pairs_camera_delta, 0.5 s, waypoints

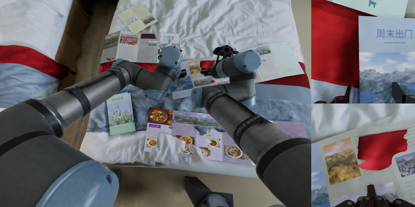R 276 -160 771, -9 -7 99, 99 11 10, 0. L 92 -128 777, 14 9 99, 96 -24 -11, 61. Camera 738, -4 -29 -96

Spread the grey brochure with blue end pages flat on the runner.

R: position x=+0 y=+0 z=+1 grip=-1 | L: position x=+3 y=+3 z=+2 rotation rx=-0.2 ry=+0.2 rz=+0.5 grip=-1
